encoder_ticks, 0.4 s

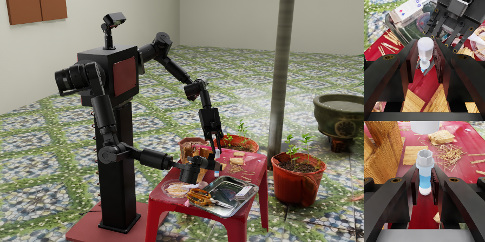R joints -70 84 111 -64 75 85 -94, 537 -81 48, 4 86 -50, 100 -5 1, 14. L joints 32 84 -38 -82 -32 57 -29, 534 -80 138, 40 -59 -71, -83 -56 0, 20. Camera 939 -1676 886, -32 88 -34, 94 34 0
1252,3001,3315,1323,2903,3012,979,14,2413,3008,1613,1119,1683,2693,1714,20

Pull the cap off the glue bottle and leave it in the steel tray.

1252,3001,3315,1323,2903,3012,979,40,2370,3013,1611,1210,1601,2645,1803,8
